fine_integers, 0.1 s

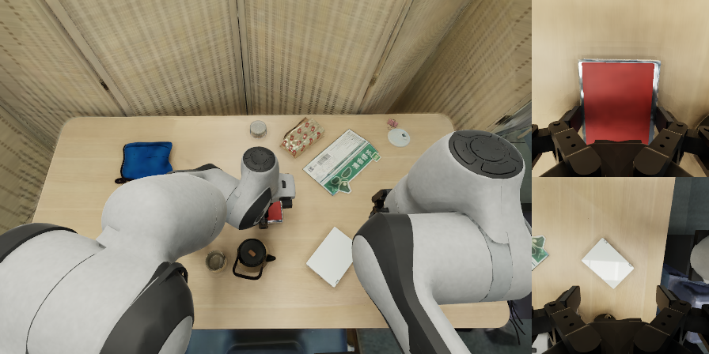R 320 -251 301, -4 0 -100, -100 -2 4, 85. L 491 -20 13, 0 0 -100, -100 -2 0, 80. Camera 189 -24 895, 43 -1 -90, -5 -100 -1
31952,-25134,30060,22293,-21754,-428,8494,49108,-2008,1344,22410,-21978,-35,8006

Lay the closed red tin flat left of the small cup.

31949,-25134,30056,22291,-21754,-430,8492,49105,-2113,4346,22389,-21972,-47,4013
